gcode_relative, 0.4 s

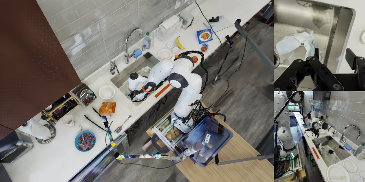R 411 176 240, 1 0 -100, -21 98 -1, 53. Camera -145 622 1713, 34 -30 -89, -65 -76 0

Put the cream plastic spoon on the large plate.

G91 G1 X-54.9 Y70.0 Z-1.2 A0.2 B0.0 C-23.5 S41.1
